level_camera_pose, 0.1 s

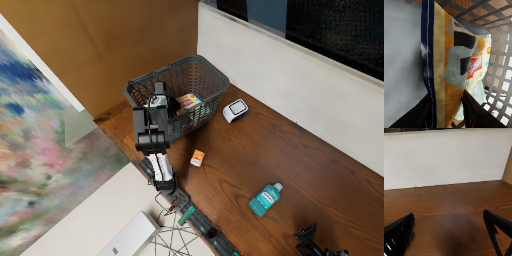R 438 638 -23, 74 8 67, 67 2 -74, 97. L -77 723 561, 36 81 46, 66 -57 50, 36. Camera 819, 0 85 52, 100 0 0
R609659244574508567567502426097 L481681390536581546566443550036

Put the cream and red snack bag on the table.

L479674392535578552565440547000
